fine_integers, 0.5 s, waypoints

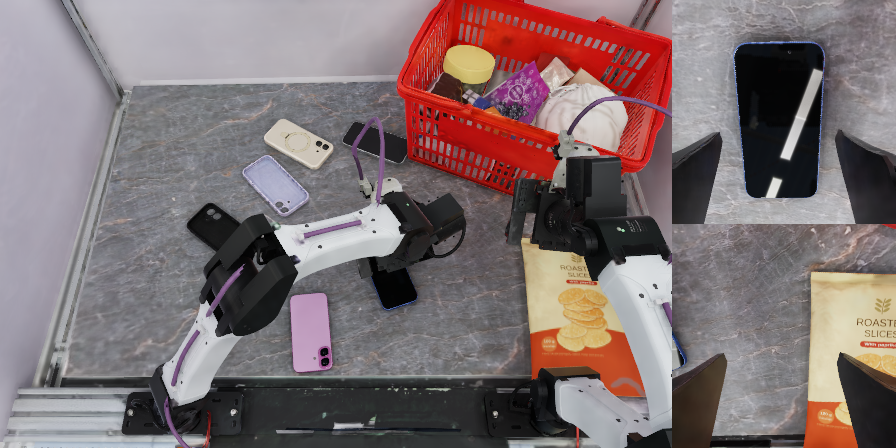R 259 -284 183, 64 3 -77, -7 -99 -9, 83. L 274 -48 53, 48 17 -86, 32 -95 -1, 83. Camera -163 13 957, 49 3 -87, 1 -100 -3
25916,-28377,18298,-28896,1492,-10457,8260,27386,-4825,5287,-29061,-4679,-7982,8260

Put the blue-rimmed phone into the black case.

25913,-28367,18308,-28893,1487,-10462,8260,26819,-4919,2390,-29121,-4565,-7861,8260
